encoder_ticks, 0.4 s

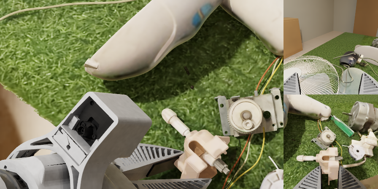R joints -3 -50 -58 -89 44 -44 9, 702 -186 33, 60 29 -75, 63 -74 22, 32. L joints 126 -14 -6 -164 3 16 -16, 345 259 194, 94 0 -34, 1 -100 1, 119. Camera 666 -386 796, -1 35 -94, 100 0 -1
2010,1476,1388,1030,2551,1542,2156,32,3481,1885,1983,187,2083,2232,1866,119

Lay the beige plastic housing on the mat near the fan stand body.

2019,1489,1376,1062,2533,1562,2172,50,3481,1885,1983,187,2083,2232,1866,119
